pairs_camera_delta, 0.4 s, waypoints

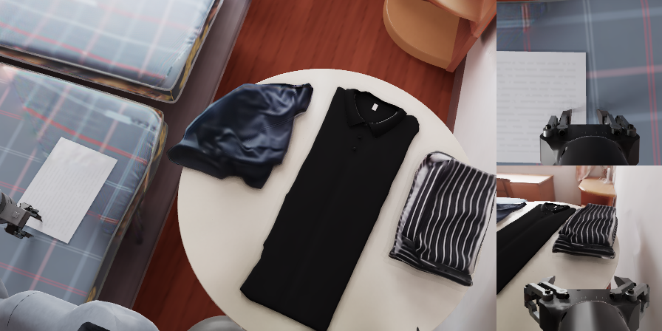R 423 363 1015, 13 -53 84, 99 14 -6, 103. L -640 188 1397, 4 37 93, -40 86 -33, 46. Camera 1187, 0 -36 -93

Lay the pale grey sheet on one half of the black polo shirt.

L: position x=+0 y=+1 z=+1 rotation rx=-0.2 ry=-0.1 rz=+0.2 grip=-46
